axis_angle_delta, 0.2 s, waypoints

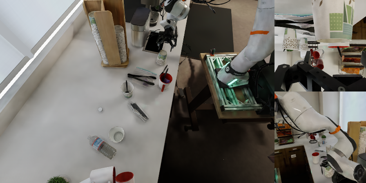R 482 -173 138, 24 87 -43, -96 27 -1, 88. Camera 695 539 857, 0 -45 -89, -100 1 0

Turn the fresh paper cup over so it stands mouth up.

position: 0.5 -0.3 -2.0; rotation: 0.97 -0.22 -0.01 8.3; gripper: 8.8
